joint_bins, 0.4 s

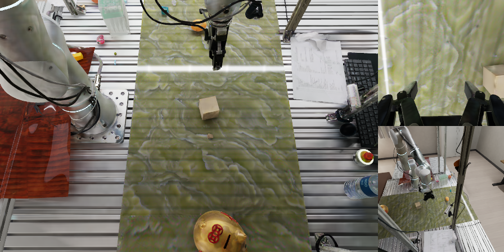R joints 15 -15 20 129 -7 52 34, 438 178 109, 1 0 -100, 11 -99 0, 72. Camera 355 -355 830, -1 36 -93, 100 1 0

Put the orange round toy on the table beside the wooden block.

164 108 133 103 117 121 185 194
